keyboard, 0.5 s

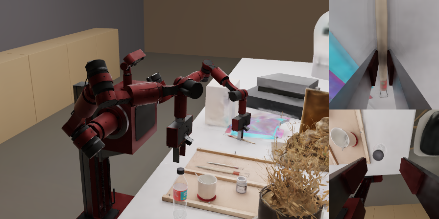R 57 655 1271, -1 100 -1, -41 -1 -91, 55. L 473 948 2086, 1 100 -1, -64 0 -76, 14. Base. Head 1 47. Camera 962, 0 34 94, 100 0 0

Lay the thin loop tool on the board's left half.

R> x1 L> a8 r50 s14 e10 x14
